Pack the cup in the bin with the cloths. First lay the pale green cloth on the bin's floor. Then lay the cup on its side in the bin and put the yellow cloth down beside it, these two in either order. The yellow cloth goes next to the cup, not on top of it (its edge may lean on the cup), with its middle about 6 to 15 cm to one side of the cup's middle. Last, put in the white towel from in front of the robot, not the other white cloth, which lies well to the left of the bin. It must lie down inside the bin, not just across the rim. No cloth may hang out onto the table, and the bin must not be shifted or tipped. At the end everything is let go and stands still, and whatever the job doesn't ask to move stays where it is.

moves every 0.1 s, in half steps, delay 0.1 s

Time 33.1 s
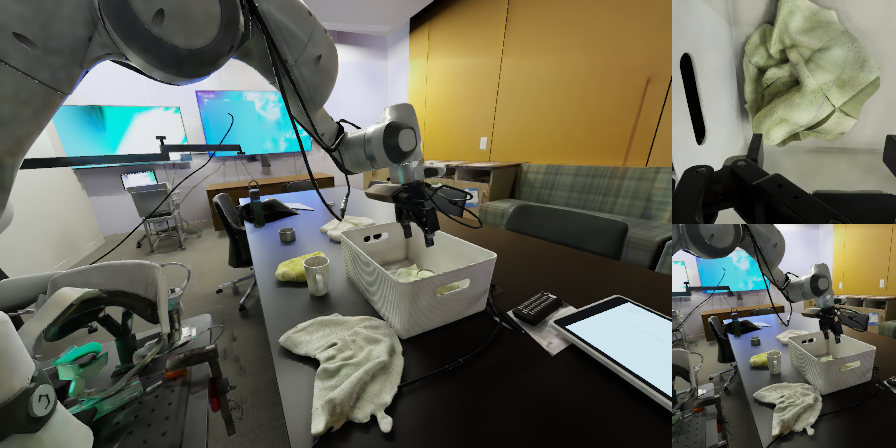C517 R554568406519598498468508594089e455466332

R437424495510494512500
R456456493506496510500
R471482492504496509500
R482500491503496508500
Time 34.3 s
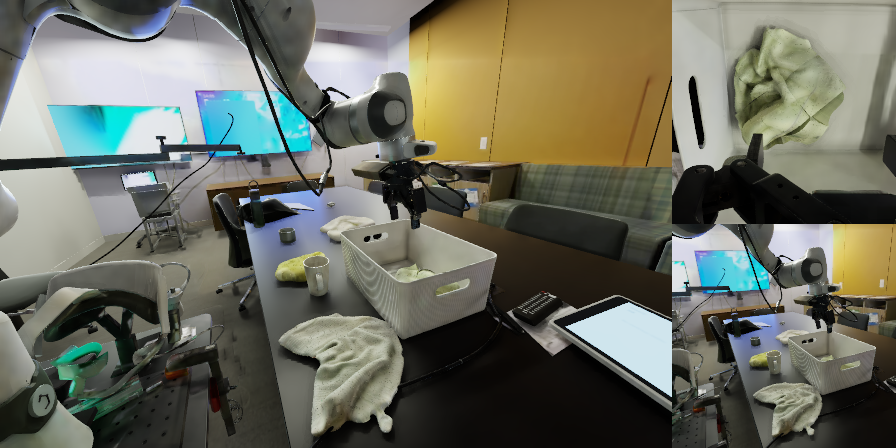C517 R544554405514599505465500594089e448455326

R503498504
R503498504
hold
R504502502
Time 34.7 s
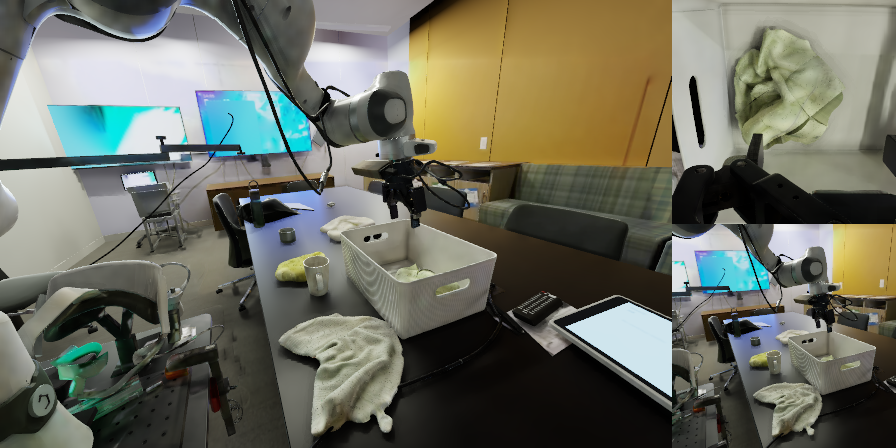C517 R544553405513599505465500594089e448455326

R502504501
R502504501
R502504501
R494506504496494500500
R487506504491488500500
R474508507482478500500
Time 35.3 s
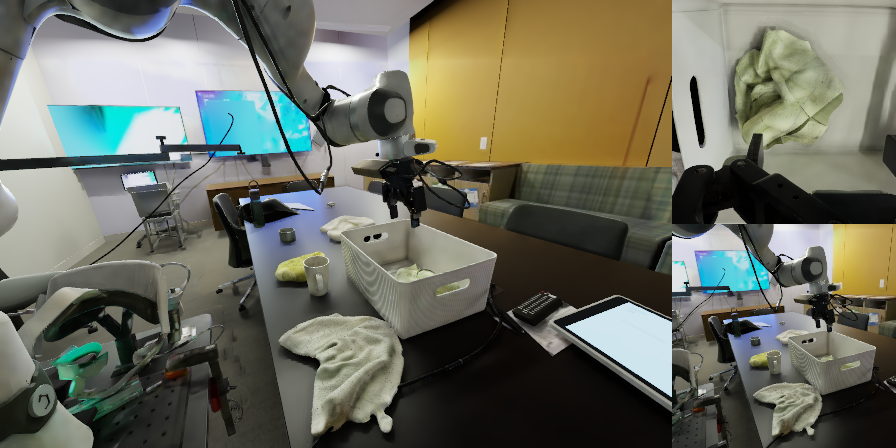C517 R543553405513599504464501593089e448455327

R467508508473468500500
R461508509468462497500
R463508510466460496500
R465510511466458496500
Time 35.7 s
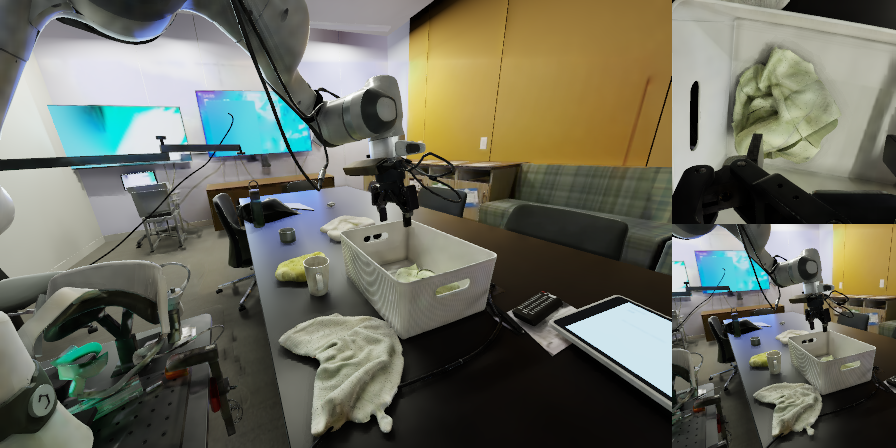C517 R536554406511599495450510586089e447455329

R467510508465458498500
R470510507465458498500
R471510508465458498500
R470510510466456496500
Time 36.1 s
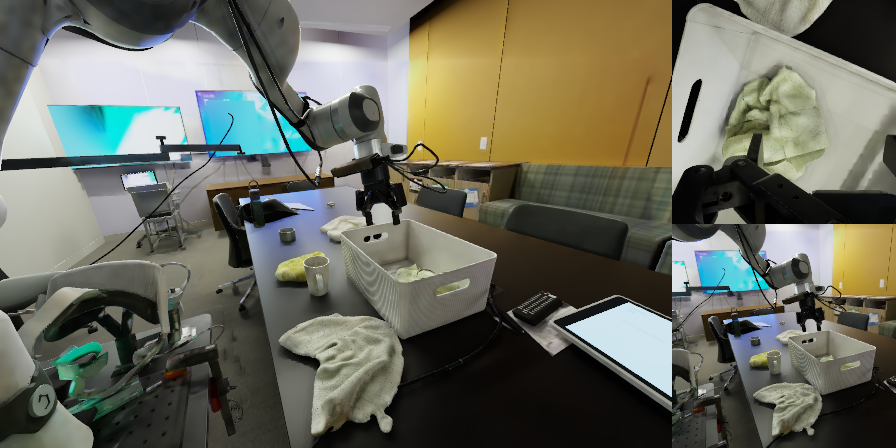C517 R529555407512597481433523571089e445456333

R470510510466456496500
R469508511466456496500
R469508511465456498500
R469508511465456498500
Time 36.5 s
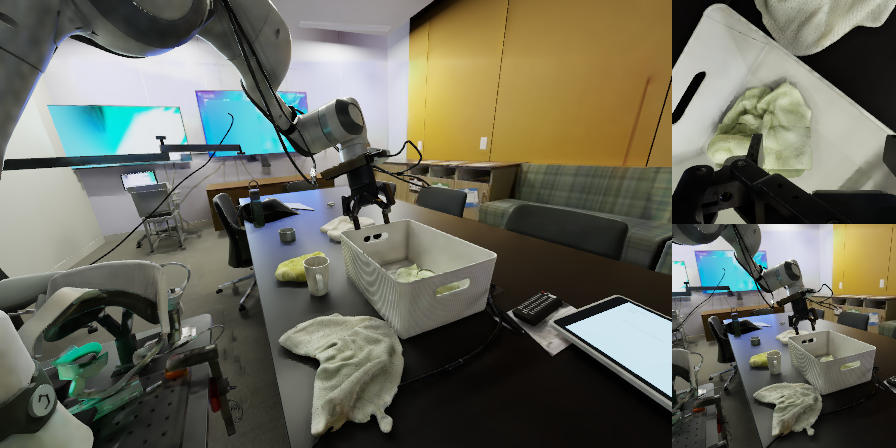C517 R522556408517593468419532550089e442457338

R469508511466456496500
R469508511468456497500
R468508510468456497500
R466508509466456496500
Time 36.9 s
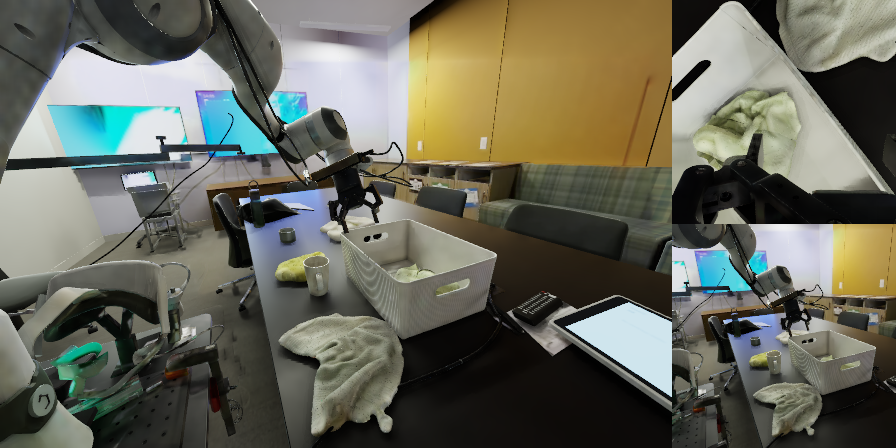C517 R515557409524587458411537526089e440458342

R464510509466456496500
R461512509466456496500
R461514511466456496500
R459514510466454496500
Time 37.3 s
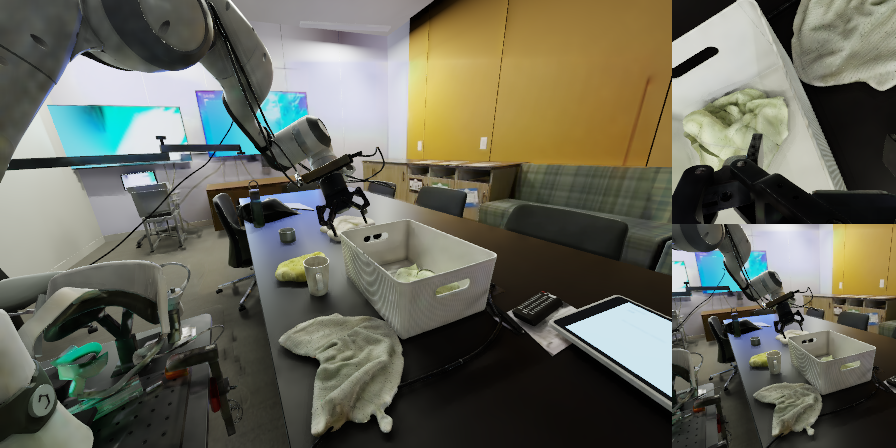C517 R509559411533580450408538500089e437459346

R458514512466454496500
R457516514466454496500
R457518514468454497500
R455520517468454497500
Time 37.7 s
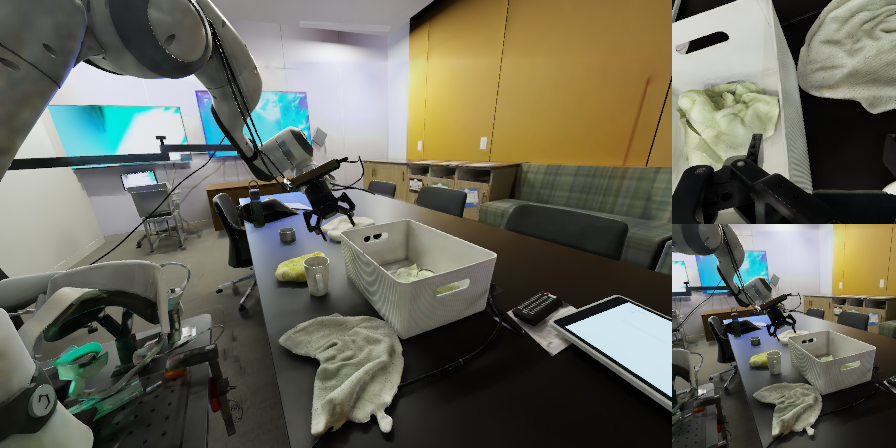C517 R502561412542572446410536477089e434460349

R455522517468454497500
R453524521468454497500
R451528522466454496500
R449532525466452496500
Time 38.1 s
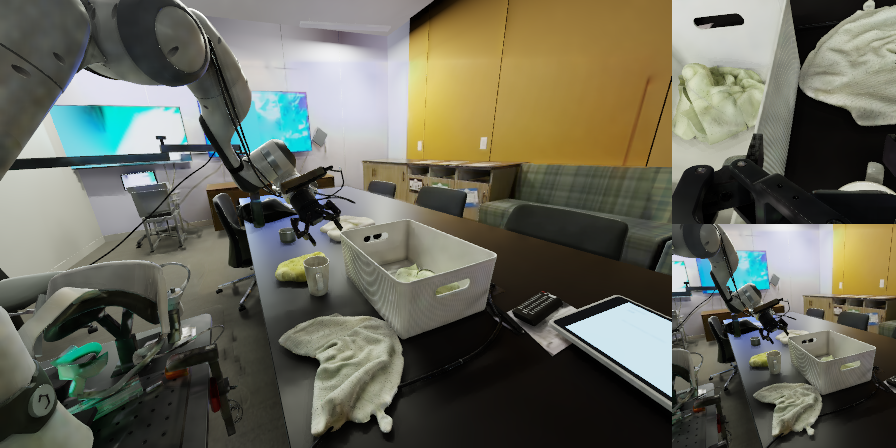C517 R493564415555563445418527450089e430461353

R445536528468452497500
R442542533468452497500
R439546536468454497500
R442548538472458497500
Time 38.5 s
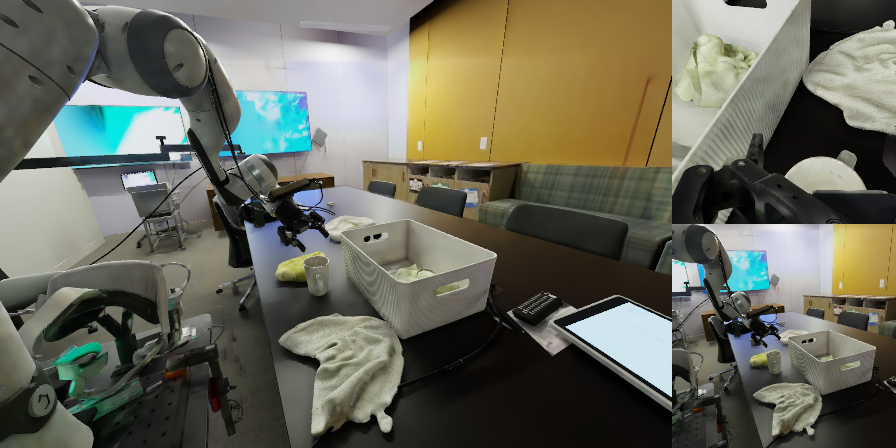C517 R484570419566554448431516429089e426464357

R450548537477464497500
R460542534481470497500
R471536530484474496500
R485522524490480497500
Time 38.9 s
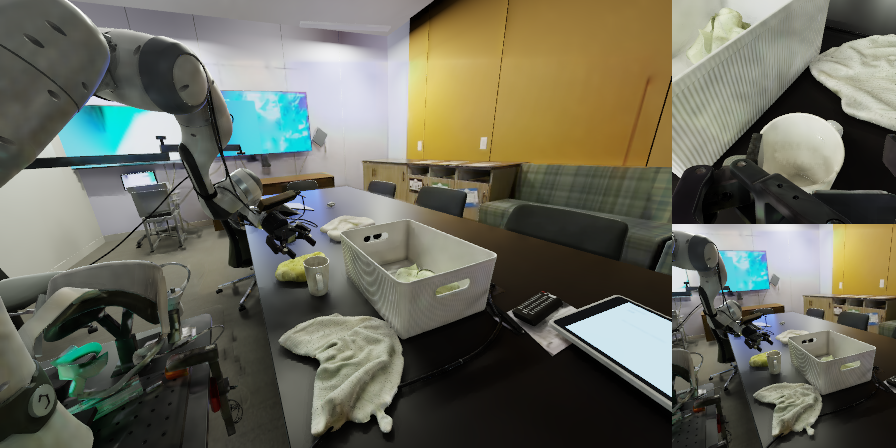C517 R475577423574549453443506418089e422468362

R488518523493484496500
R490516524495486497500
R490516524496488498500
R489516526497488496500
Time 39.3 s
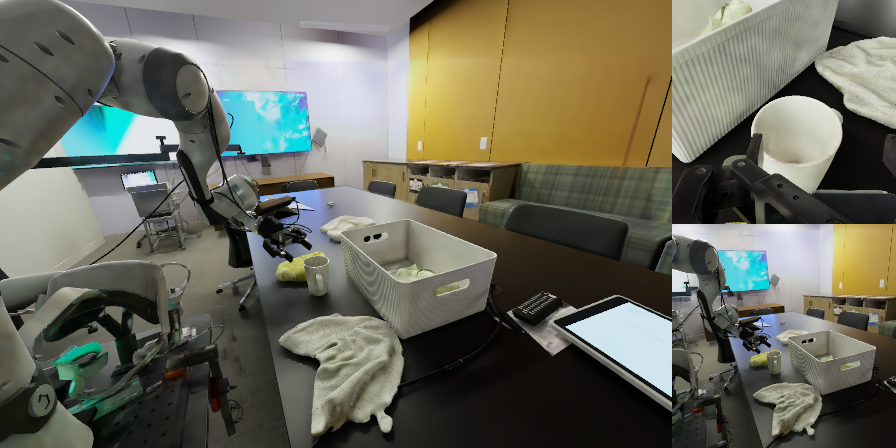C517 R472580424576547455448502414089e421470364

R489516526497488496500
R489518526497488496500
R489518526497490496500
R493514523497490496500
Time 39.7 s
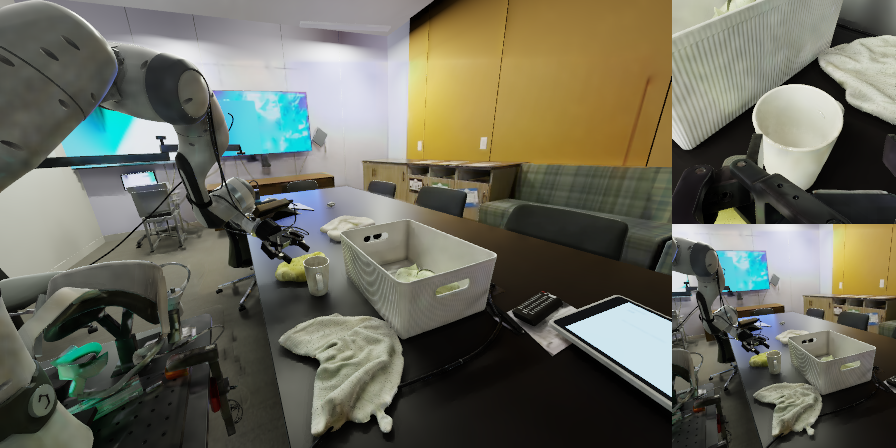C517 R470581425577546457451500413089e420471365

R496510521499492497500
R499506520500492496500
R502504519500494496500
R502502519502494496500
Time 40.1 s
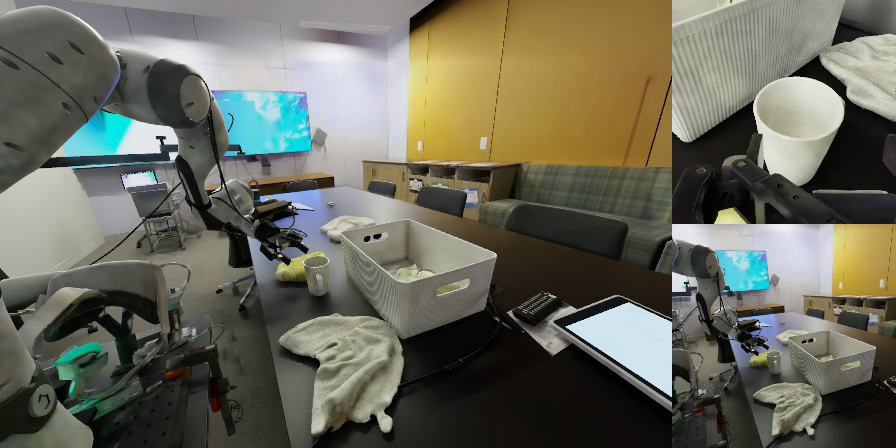C517 R470583426578546457452499412089e420472366

R500504518502494496500
R500504513502494496500
R500504509
R500504504
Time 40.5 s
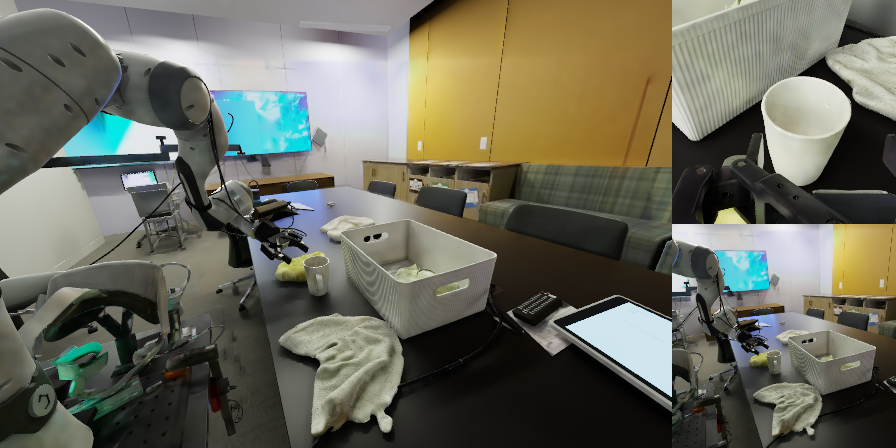C517 R470583428579545459454500411089e419473366

hold
hold
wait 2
R518514496
R538528492
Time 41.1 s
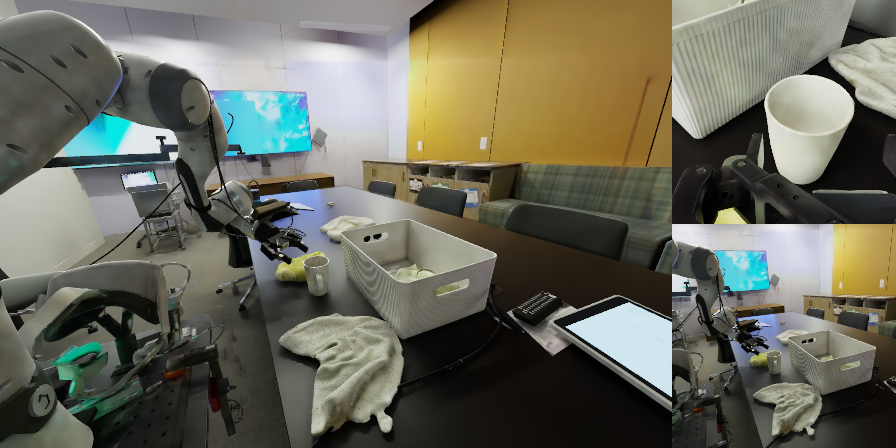C517 R470583428580544459455500411089e419474367

R551542488
R557552485
R542544488
R535540489
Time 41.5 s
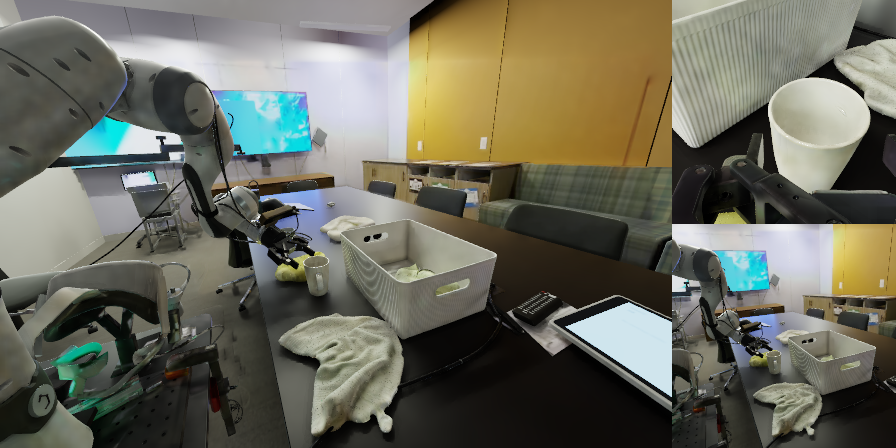C517 R475586427581543459455500411089e421475367

R529534492
R526530493
R522526493
R519524494
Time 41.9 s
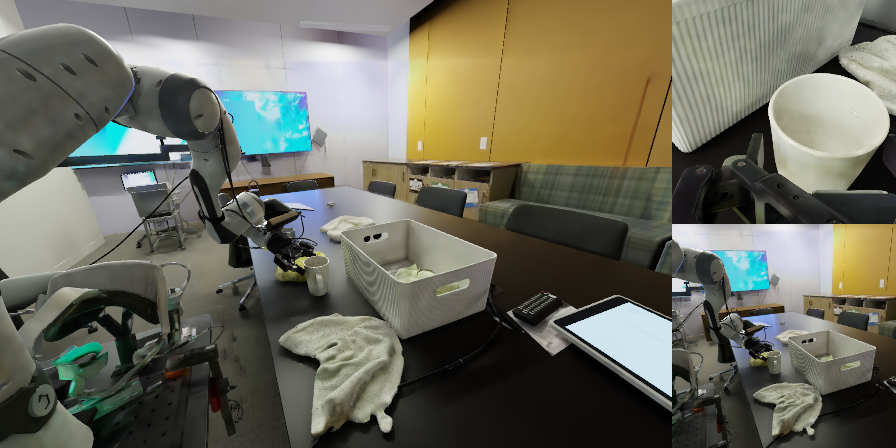C517 R480591424581543459455500411089e423478368

R517522493
R516520495
R517520493
R517522493
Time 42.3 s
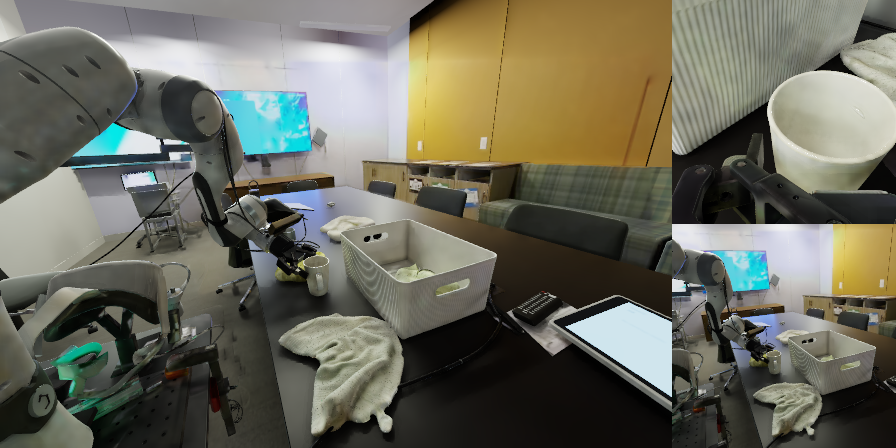C517 R482594423581543459455500411089e424479368

R517520493
R513518496
R508514497
R504510500
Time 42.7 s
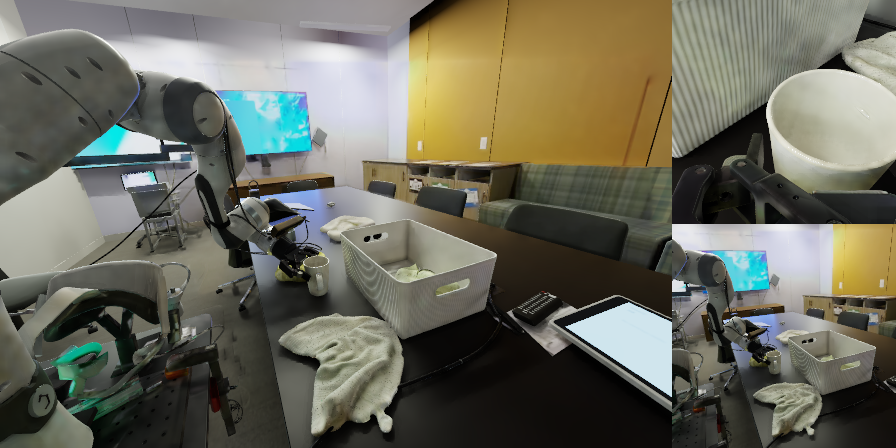C517 R484595423581543459455500411089e425480368

R504508500
R504508500
R504508500
R504506500
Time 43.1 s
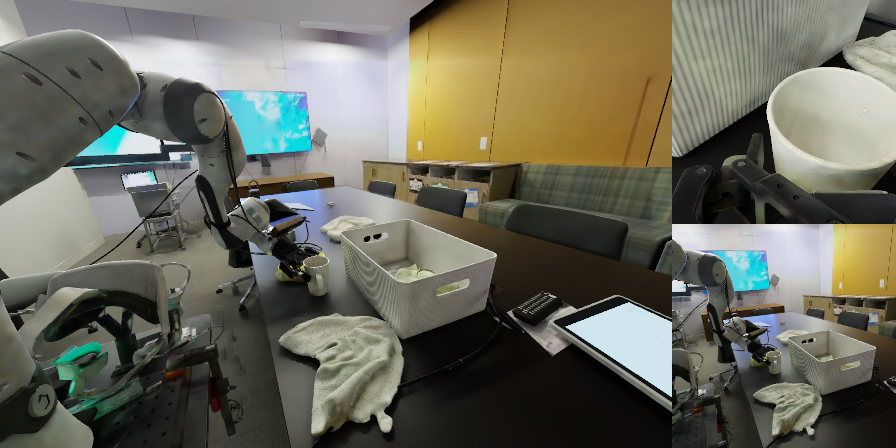C517 R484596423580543459455500411089e425480368

R503504499
hold
hold
hold
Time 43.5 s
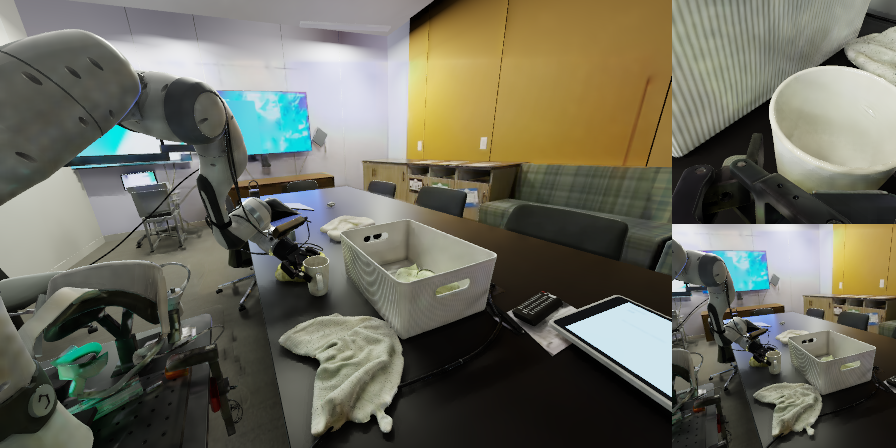C517 R485596423580544459454501411089e426480367

hold
R498500499500500500460
R498500499500500500460
R498500499500500500460
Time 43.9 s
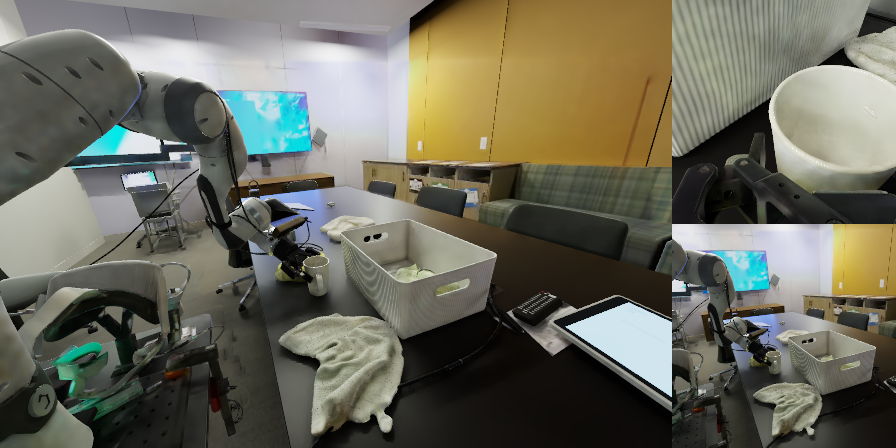C517 R485596423580545460454501411082e426480367

R498500499500500500460
R498500499500500500460
R498500499500500500460
hold
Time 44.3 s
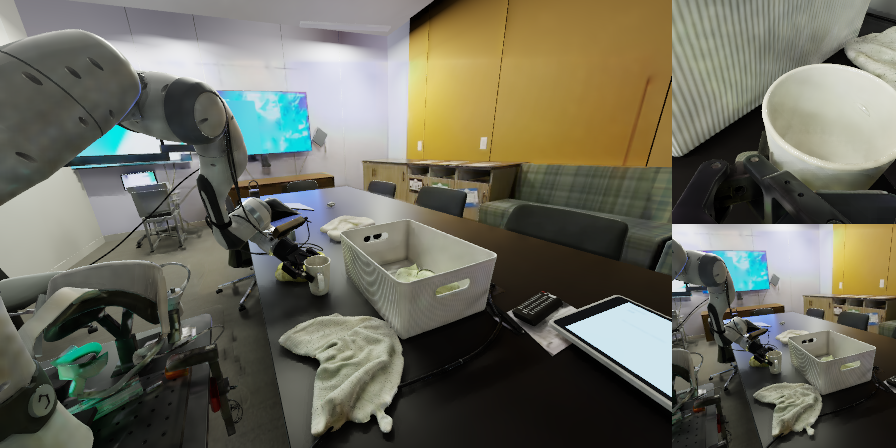C517 R485596423580545460455501411077e426479367

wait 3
R499472497
R500442496
R504396484
R509352469
R517324446
R513354444
R512356428494502504490
